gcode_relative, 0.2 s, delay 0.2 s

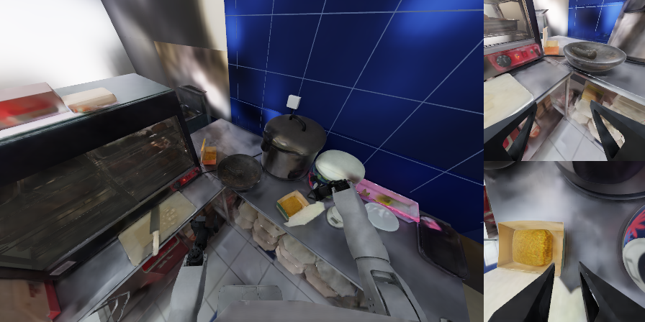R 598 -377 110, 29 36 -88, 52 -84 -18, 38. L 454 256 123, 95 0 -32, 0 -100 0, 89. Base. Camera 157 61 892, 69 0 -72, 0 -100 0

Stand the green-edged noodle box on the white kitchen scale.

T1 G91 G1 X0.3 Y-10.6 Z-2.4 A-0.3 B-0.6 C-1.3 S37.4
